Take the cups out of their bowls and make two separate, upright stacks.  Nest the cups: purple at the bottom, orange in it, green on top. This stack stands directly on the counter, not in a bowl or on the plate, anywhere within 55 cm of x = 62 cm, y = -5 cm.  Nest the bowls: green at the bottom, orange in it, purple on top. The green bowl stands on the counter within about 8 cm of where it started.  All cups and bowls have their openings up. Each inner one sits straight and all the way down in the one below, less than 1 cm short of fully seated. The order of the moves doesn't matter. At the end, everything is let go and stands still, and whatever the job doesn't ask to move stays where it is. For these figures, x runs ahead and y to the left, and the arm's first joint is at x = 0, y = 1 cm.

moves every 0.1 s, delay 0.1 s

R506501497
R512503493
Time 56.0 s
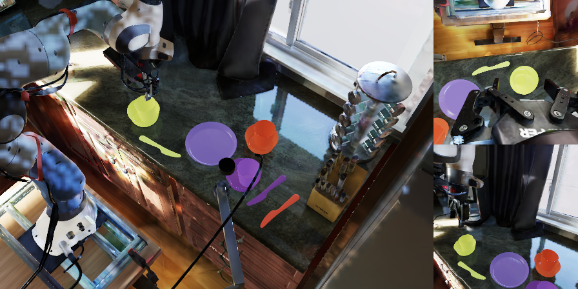C557 R436765475479597488430493572087e375674393

R531507483501499499500
R548511473502498498500
R564515465503498496500
R572518460503497495500
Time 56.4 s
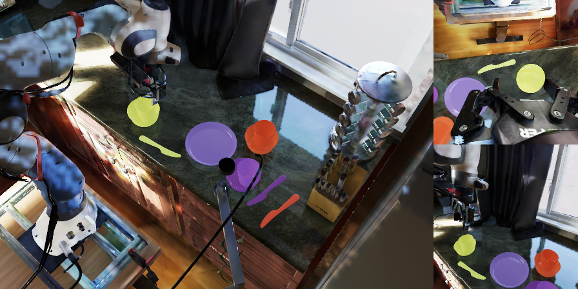C557 R444766470480597489430494572087e376674393

R575519459503497495500
R575519459503496494500
R576519460503496494500
R578517461503495493500
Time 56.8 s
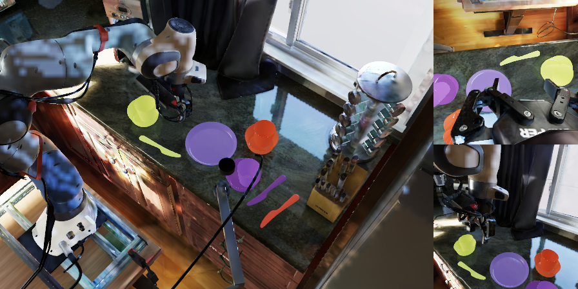C557 R466772457485599492429495571087e381674395

R580516461503495493500
R581516461503495493500
R582516460503495494500
R583516460502495494500
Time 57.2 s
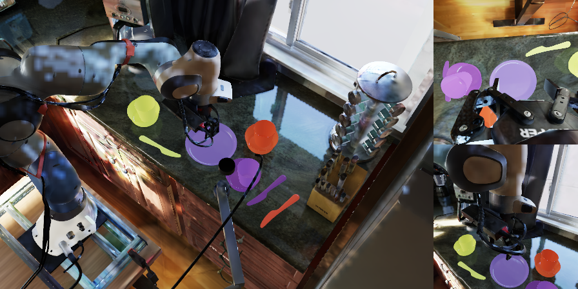C557 R487778445492600497427496568087e389674399

R583517461502496495500
R583518463503496495500
R578521467503497496500
R573524470502497497500
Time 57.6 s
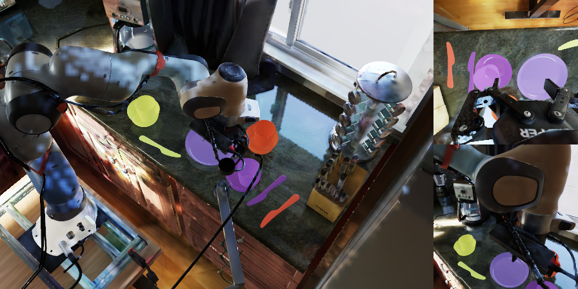C557 R509783431497600499425499566087e401676405

R555524480501498498500
R539523489
R524515498
R516506502
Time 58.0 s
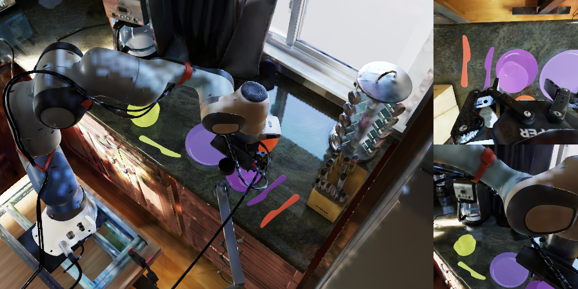C557 R523791424498600499424499565087e412680411

R511499502
R509495502
R508495502
R507496501
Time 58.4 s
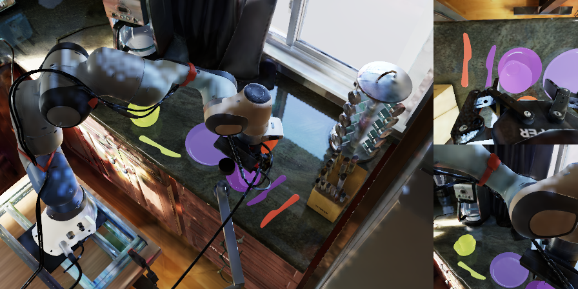C557 R525792425499600499424500565087e414682413

R506498500
R504499499
R503501499
R502501500
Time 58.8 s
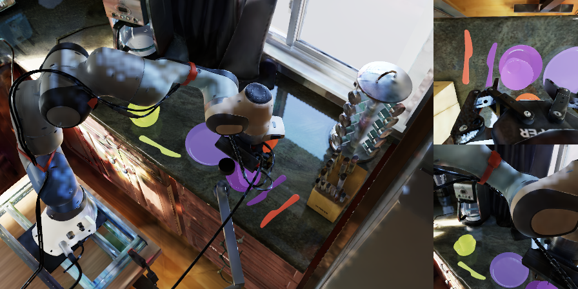C557 R526791425499600500424499564087e415682413

hold
hold
hold
hold
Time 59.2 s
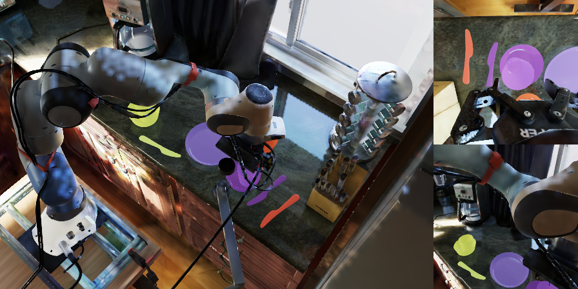C557 R526791425500600500423500564087e415682413

hold
R501506501
R503513501
R502525501
R501535500
R500535499
R498532499
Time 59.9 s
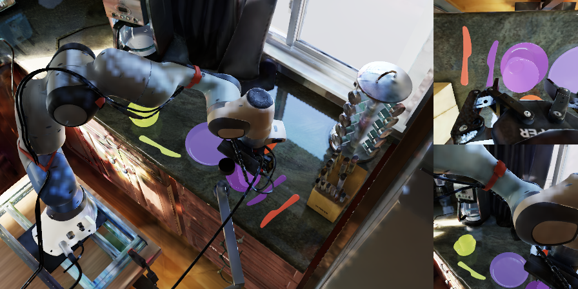C557 R528797425500600500424500565087e418684415

R497520500
R496510501
R496503502501499500460
R495500502501499500460
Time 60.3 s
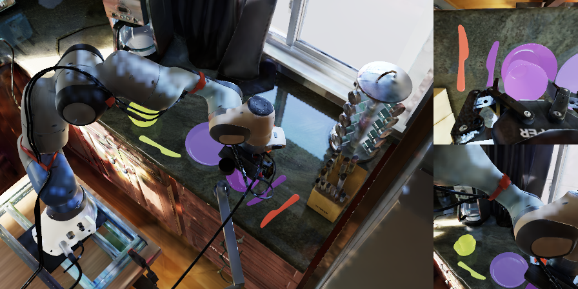C557 R528804424499600499424500565086e421686417

R495500502501500500460
R495500501501500500460
R495492501501500500460
R495484501500500500460
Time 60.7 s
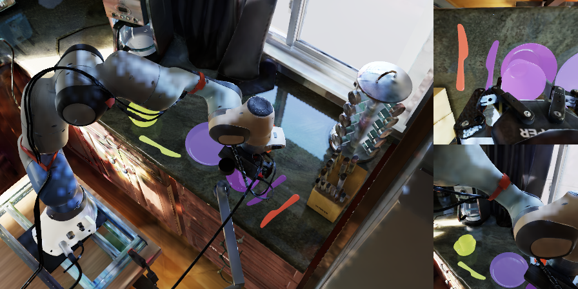C557 R528804425500600500423500564077e421685416

R496467501
R496452500
R491450509
R488453517
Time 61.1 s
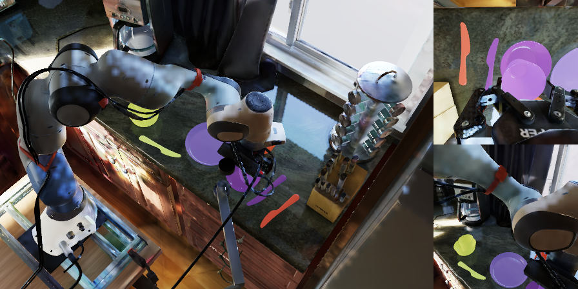C557 R528797426502600502423500564077e418684415

R480467540497501502490
R474480559497502503490
R469490573496502503490
R466496578496502503490
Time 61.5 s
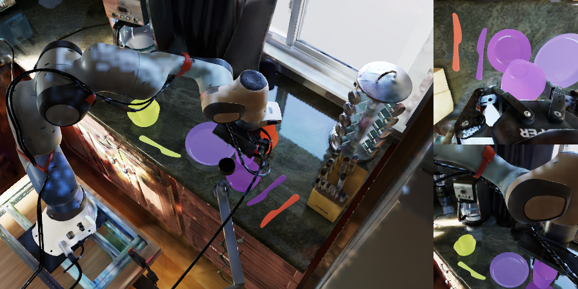C557 R524787440502600504422499563077e412681414

R465498577495502502490
R465498574495503502490
R467497573495503502490
R469497572496503501490
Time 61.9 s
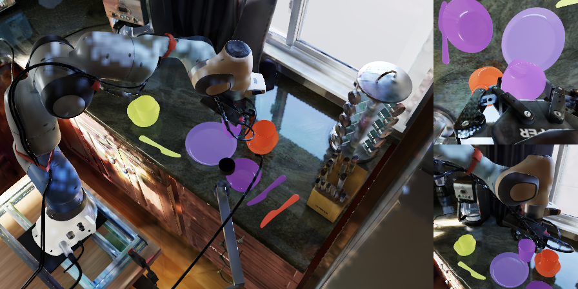C557 R513788467500600504422498562077e409681418

R473499571495503501490
R477502570495503501490
R483513562494503501490
R487522554494503501490
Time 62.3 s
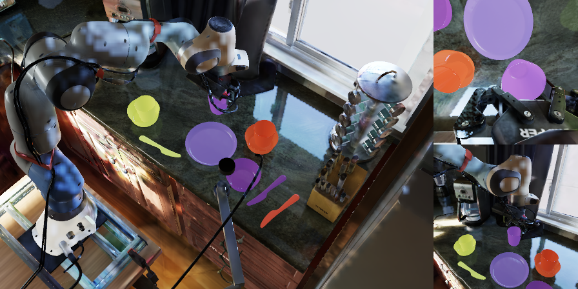C557 R502787491500600505421497562077e408681423

R496528534494503500490
R503529519495503500490
R510520507495503499490
R511510502496503499490
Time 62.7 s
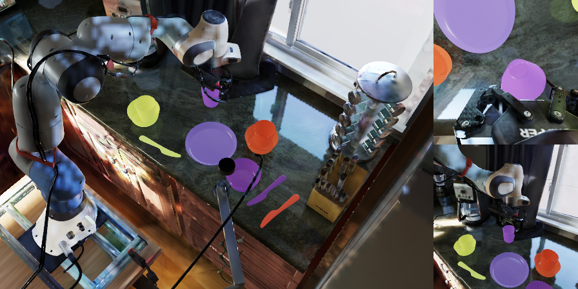C557 R496795502498600503421497562077e410684430

R511503502497503498490
R510499501497503498490
R509499501497503498490
R509500500497503498490
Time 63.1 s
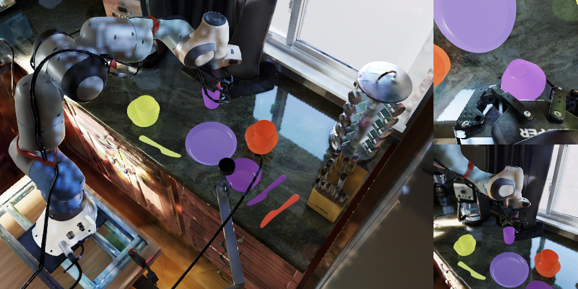C557 R497796502498600503422497562077e411685431

R508501500497502499490
R505502499497502499490
R502502499
hold
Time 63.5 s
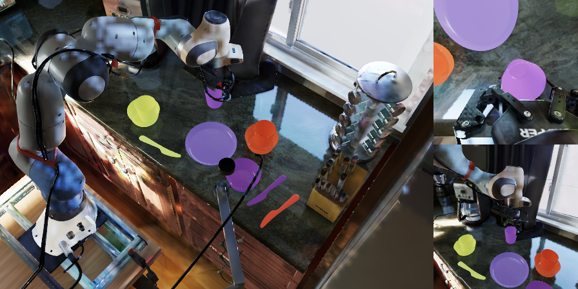C557 R499796503500600501423500564077e412686432

R498499499
R498498499
R498498498
R498499498
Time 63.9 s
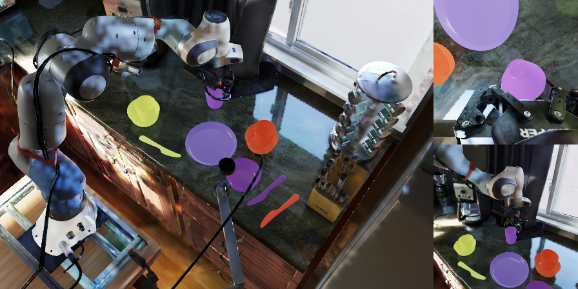C557 R500797503501600500424501564077e412687433

R498499499
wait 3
R501503501
R503507502
R504516503
R505524504
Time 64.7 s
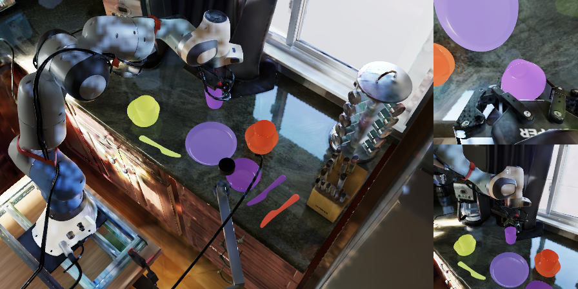C557 R499797503500600499424500564077e412687433

R506527504
R507526506
R507519507
R507512507503500499490
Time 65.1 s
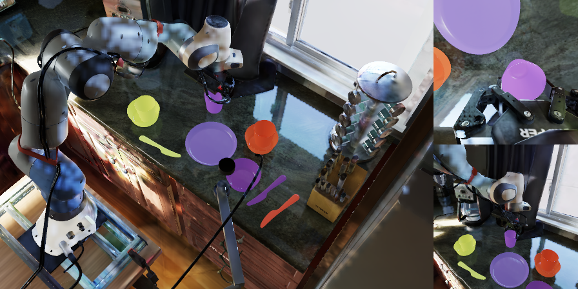C557 R499803502499600497423501564077e414688435

R506506507504500499514
R506504507504500499511
R506503507504500499511
R505503507504500499506
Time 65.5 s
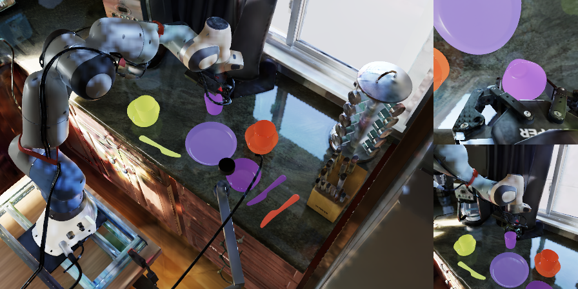C557 R500804502499600497423501564085e414689436

R504496505503500499500
R503489503
R509471495
R514454487
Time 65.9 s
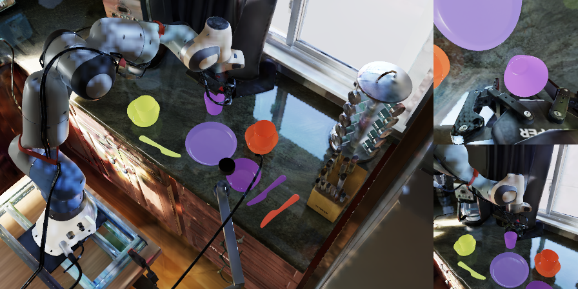C557 R502803503501600499424501565087e415689435

R527449468
R537449452500498502500
R547463440499498503500
R552477435499498503500
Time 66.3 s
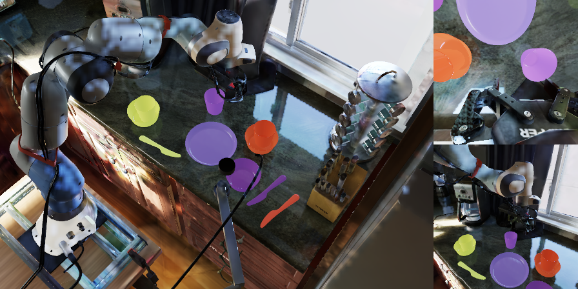C557 R512790496502600501424501565087e416688431

R555490437499498503500
R557498440499498503500
R554507447499498503500
R550512454499498503500
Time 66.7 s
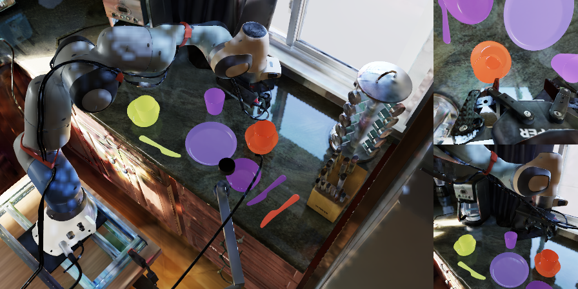C557 R530786475502600501425501566087e422689427

R535516470499498503500
R521518484499498503500
R509513496499498503500
R502506502499498503500
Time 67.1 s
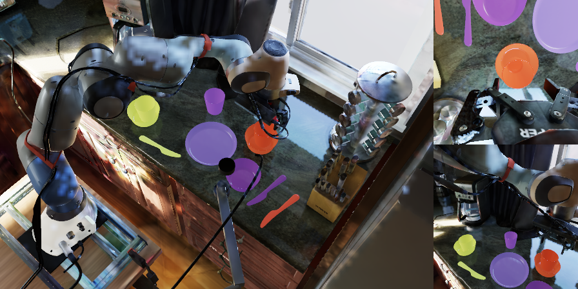C557 R542791464502600500425501566087e429695427

R499500503500498502500
R497497502500498502500
R496497501500498502500
R496497501500498503500
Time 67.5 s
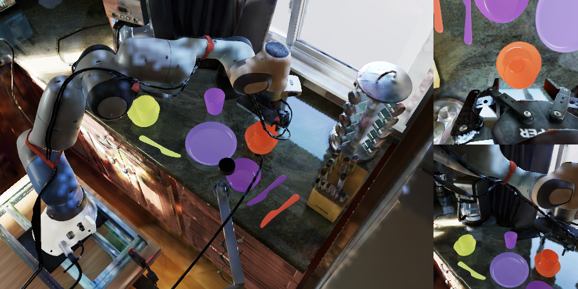C557 R543792465502600500424501565087e431696428

R496498500
R498499500
hold
hold
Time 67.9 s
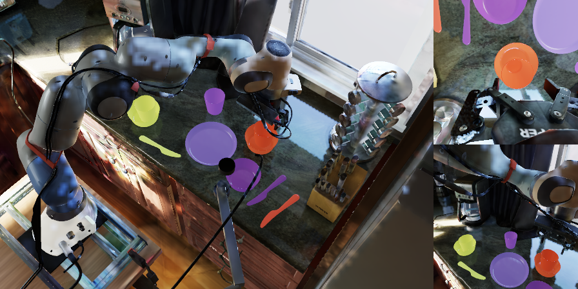C557 R542791465499600500423499564087e431696428

R501501498
hold
hold
hold
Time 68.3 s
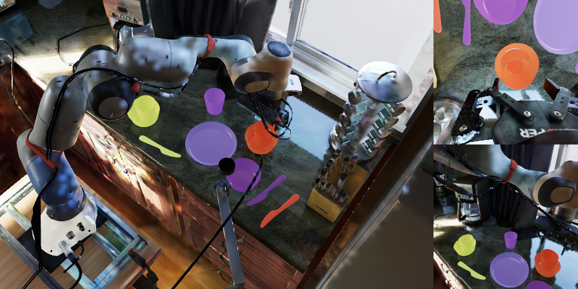C557 R542791465499600500423499564087e431697428

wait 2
R500507501
R501513501
R501525501
R502535501
R503535501
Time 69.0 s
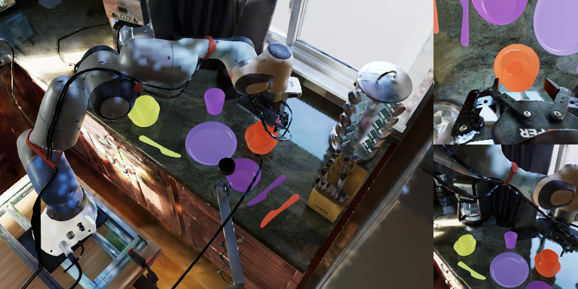C557 R541795465498600500423498564087e432698429

R504532501
R503521501501500497500
R502511502502500497500
R501504502502500497460
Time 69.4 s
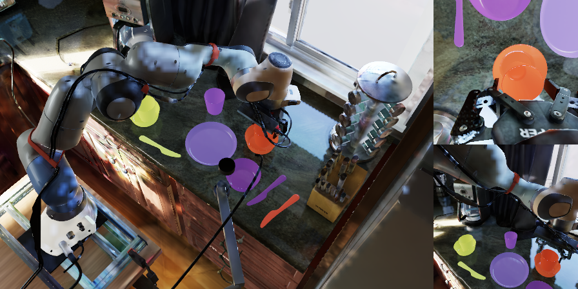C557 R542804464497600499423498564087e434701430

R501501502502500497460
R501501501502500497460
R500501501502500497460
R499493501501500498460
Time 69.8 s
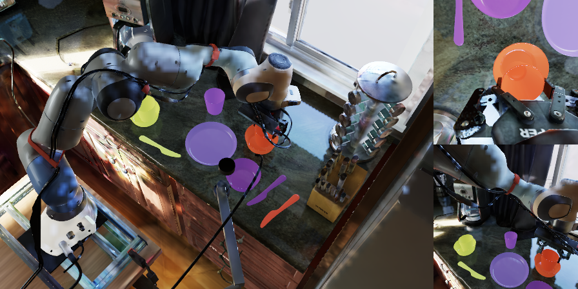C557 R543804465498600499423499564077e434701430

R497486500501500499460
R496465500
R495445500
R485434507
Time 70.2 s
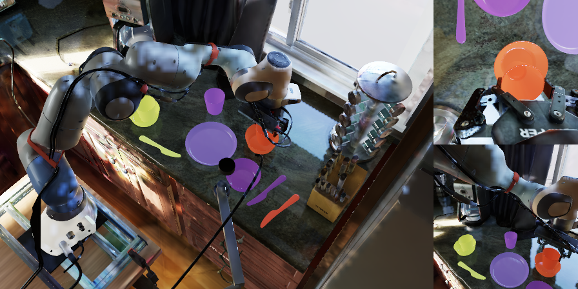C557 R544800465500600501423500564077e433699430

R476429513
R459440526
R445453537497501501490
R433471545496502501490
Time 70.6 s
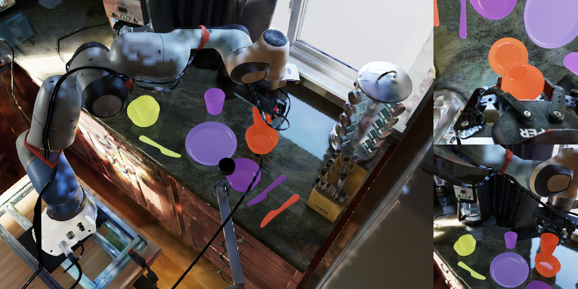C557 R538781472501600504422498563077e426693427

R425484547495502502490
R422493545495503502490
R424496543496503501490
R432500537496503500490
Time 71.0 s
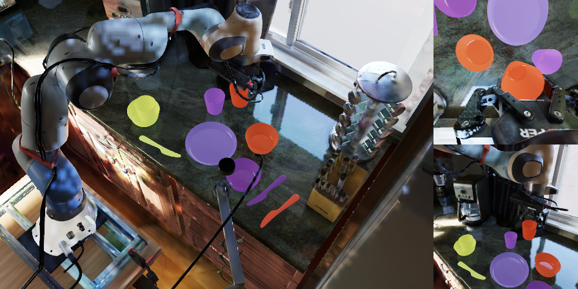C557 R517776490499600503422497562077e416687428

R440502533497503498490
R459507520497503498490
R475511509498503497490
R490508498498503497490
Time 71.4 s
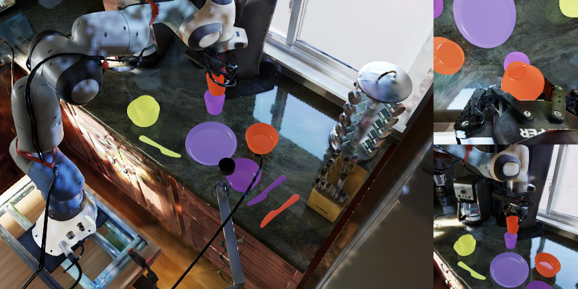C557 R499778503497600502422497562077e410683428

R498504493498503497490
R501499493497503498490
R501495493497503498490
R502495494498503498490
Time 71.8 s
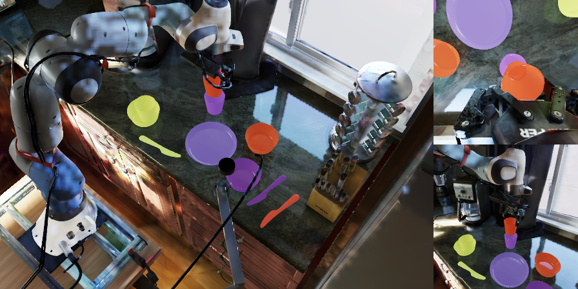C557 R497781503498600502422497562077e409683428

R502495494498503498490
R501496495498502498490
R500497496
R499499498
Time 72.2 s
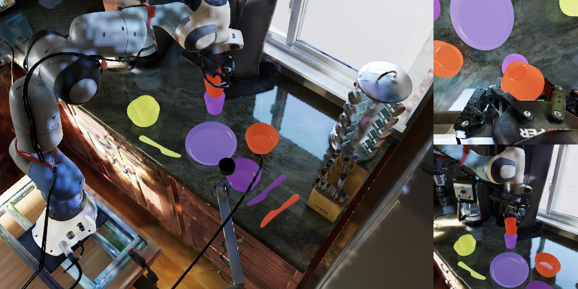C557 R498780502500600501423499564077e408683427

hold
hold
hold
hold
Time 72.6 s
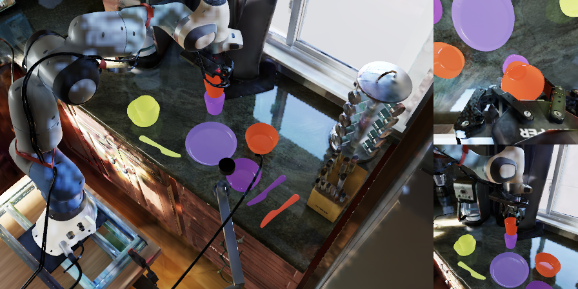C557 R498780501500600500423500564077e408683427

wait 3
R501506500
R502512501
R502528501
R504543502
R504550503
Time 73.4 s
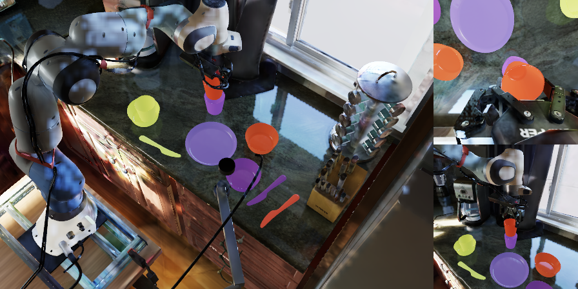C557 R497783501499600500423500564077e408683427

R505552504
R505542504
R505532505
R505519505
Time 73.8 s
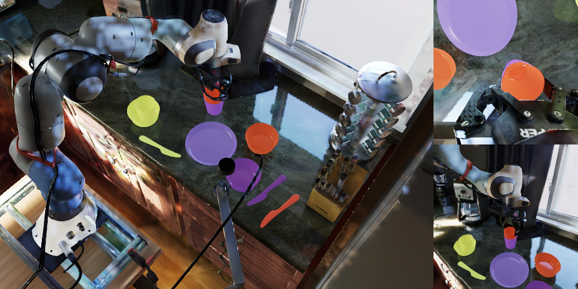C557 R497797500500600498423501564077e411685430

R505510505
R504505505502500500514
R504504504502500500510
R503504504502500500510
